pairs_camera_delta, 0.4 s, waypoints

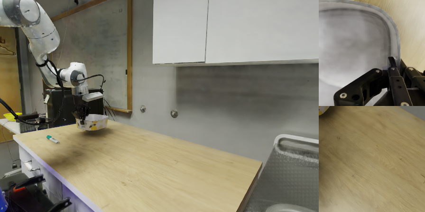R -459 98 1058, -1 97 23, -34 21 -92, 4. Camera 361, 3 -99 -15

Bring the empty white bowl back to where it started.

position x=+128 y=+14 z=-108 rotation rx=-0.4 ry=+17.9 rz=+2.1 grip=-4
